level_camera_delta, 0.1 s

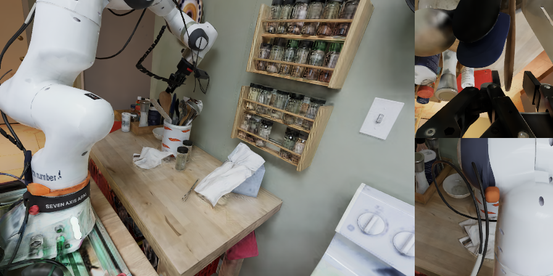R -157 176 1024, -45 89 7, -31 -8 -95, 33. Camera 495, 6 36 93, 98 -18 0

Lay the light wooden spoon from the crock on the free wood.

R489514500501504498501
